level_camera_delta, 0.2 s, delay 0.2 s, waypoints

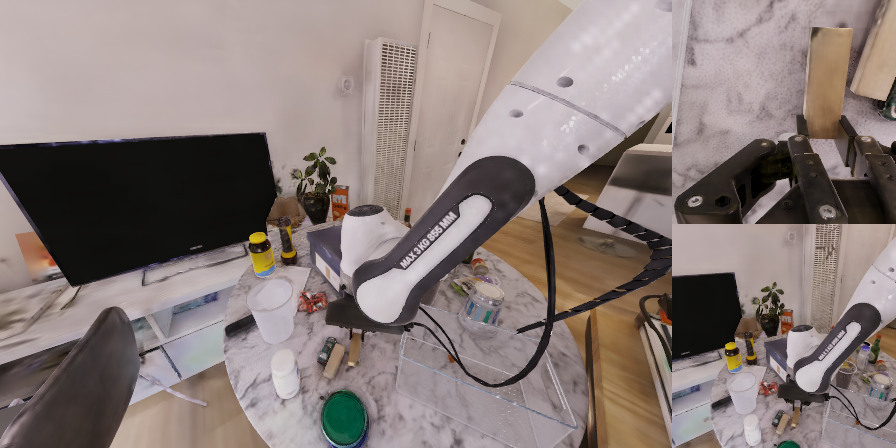R 40 491 354, -2 100 0, -98 -2 17, 25. Camera 527, -1 44 90, 100 3 0

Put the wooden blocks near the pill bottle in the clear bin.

R540385488500499498475
